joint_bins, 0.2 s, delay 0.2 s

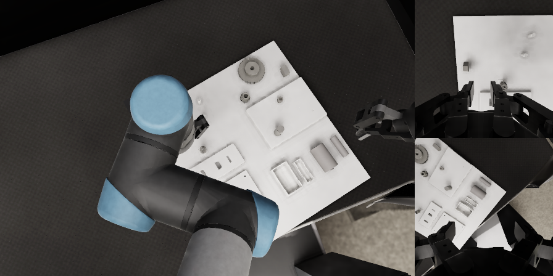R joints -203 -116 117 -89 -90 17, 328 -244 299, -2 1 -100, -64 -76 0, 85. L joints -218 -79 118 -128 -90 -50, 466 54 96, 0 0 -100, 21 -98 0, 25. Camera 317 44 833, 19 -7 -98, -32 -95 0

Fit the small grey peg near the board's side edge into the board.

128 128 128 128 128 128 255 133 131 131 122 128 132 75
